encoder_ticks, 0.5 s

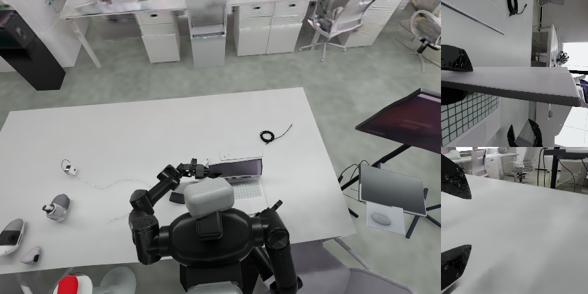R joints 44 -10 25 -133 -106 -78 -3, 193 -385 83, 51 -67 -54, -32 43 -84, 69. L joints -41 27 -71 -61 39 -16 -53, 419 -67 96, -8 -96 -27, -100 6 5, 5. Camera -107 -37 1415, 48 -3 -88, -9 -100 -2
2546,1929,2338,538,841,1164,2014,69,1576,2359,1244,1356,2493,1865,1441,5

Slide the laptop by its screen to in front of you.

2546,1929,2338,538,841,1164,2014,69,1552,2340,1254,1448,2522,1854,1335,0
